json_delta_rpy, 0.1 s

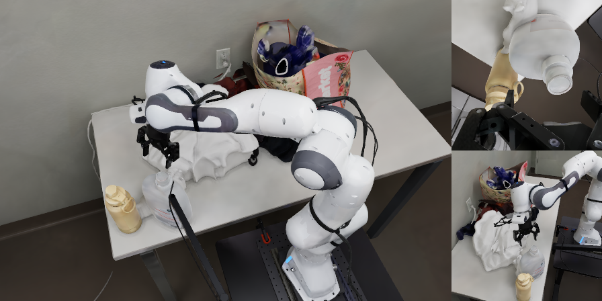R 363 434 344, -22 24 -95, -76 -64 1, 88. Camera -337 422 1329, 55 -18 -81, -31 -95 0

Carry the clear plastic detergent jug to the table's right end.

{"arm": {"position": {"x": -2.5, "y": -1.5, "z": -0.3}, "rotation": {"roll": 0.2, "pitch": 0.0, "yaw": 0.5}}}
